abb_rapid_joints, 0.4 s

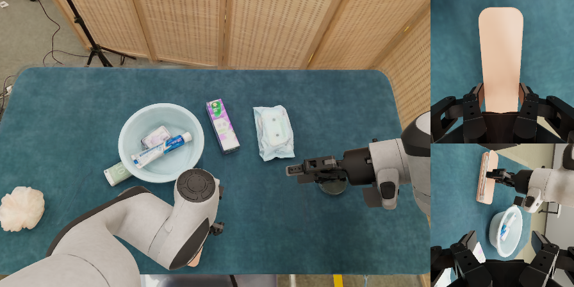R joints 51 -18 -71 -142 39 109 94, 403 -215 252, -3 84 -54, -2 54 84, 76. L joints -61 4 22 -154 -11 149 -61, 291 14 62, -16 3 -99, -22 -98 1, 48. Camera 234 -28 862, 36 0 -93, 4 -100 1
T_ROB_R: MoveAbsJ [50.6,-17.6,-70.5,-142.5,39.2,109.2,94.3], vmax, fine, tool0;
T_ROB_R: g_MoveTo 75.7;
T_ROB_L: MoveAbsJ [-60.8,4.0,22.2,-154.0,-11.0,149.1,-60.9], vmax, fine, tool0;
T_ROB_L: g_MoveTo 47.6;

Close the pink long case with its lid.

T_ROB_R: g_MoveTo 75.5;
T_ROB_L: MoveAbsJ [-60.9,5.4,21.7,-154.6,-13.2,151.5,-59.3], vmax, fine, tool0;
T_ROB_L: g_MoveTo 7.6;
